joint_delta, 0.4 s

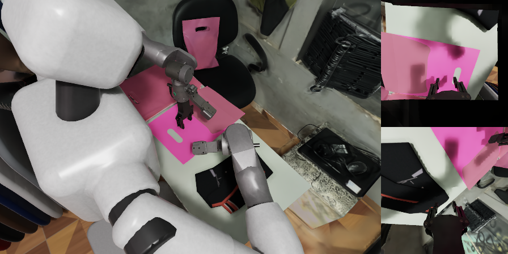R joints 49 49 -73 -119 -42 13 66, 386 -84 100, 38 25 -89, 47 78 42, 47. L joints -79 49 103 -113 -73 68 -4, 323 144 63, 2 -11 -99, -93 -36 2, 45. Camera 5 -344 869, 32 47 -82, 82 -57 0

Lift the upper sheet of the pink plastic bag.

R552468445521498400520499 L448471595423393504631494
